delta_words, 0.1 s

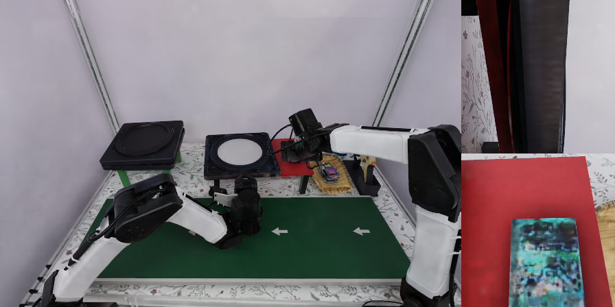R 219 510 663, 0 71 70, 100 -1 0, 79. L 29 531 563, -5 -1 100, 2 -100 -1, 41. Camera 667, -1 60 80, 100 2 0

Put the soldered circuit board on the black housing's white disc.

R right 2 down 6 away 9 ccw 1 open 1 L right 0 open 1
